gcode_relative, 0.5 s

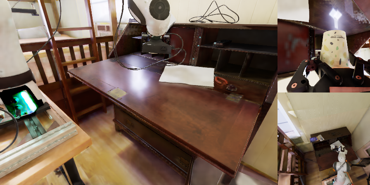R 638 -156 161, 71 55 -44, -60 80 4, 77. Camera -34 -640 281, 65 59 -48, 67 -74 -1

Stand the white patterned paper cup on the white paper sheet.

G91 G1 X-3.1 Y-3.2 Z-54.9 A-0.1 B-0.1 C0.5 S76.8
